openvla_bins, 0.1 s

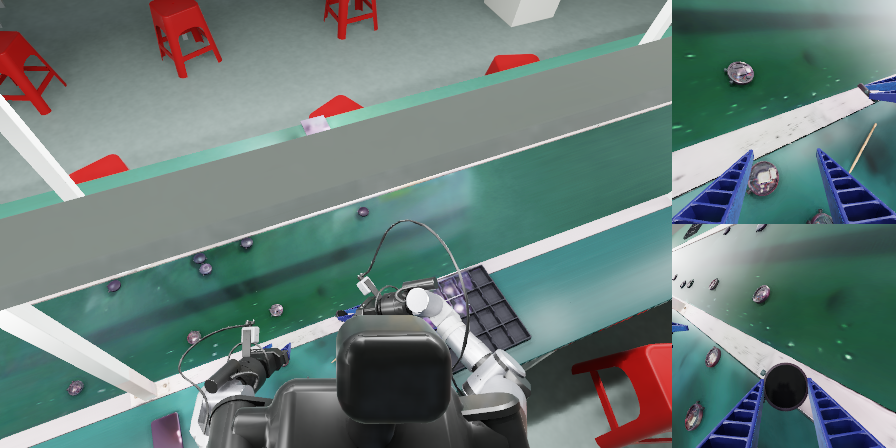R 24 284 1288, -83 17 53, 47 -29 83, 41. L -166 355 1203, 32 -23 92, 92 -16 -36, 61. Camera 1292, 0 -56 -83

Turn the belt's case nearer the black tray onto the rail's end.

128 130 131 140 132 119 73 127 133 131 122 117 131 154
